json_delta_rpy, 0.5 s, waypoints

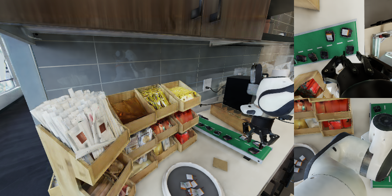R 304 -231 86, 0 0 -100, -97 24 0, 50. Camera 167 491 528, 81 -49 -32, -53 -85 -4

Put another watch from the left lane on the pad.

{"arm": {"position": {"x": -2.2, "y": -0.4, "z": -23.6}, "rotation": {"roll": 0.0, "pitch": 0.0, "yaw": -1.0}, "grip": 0.64}}
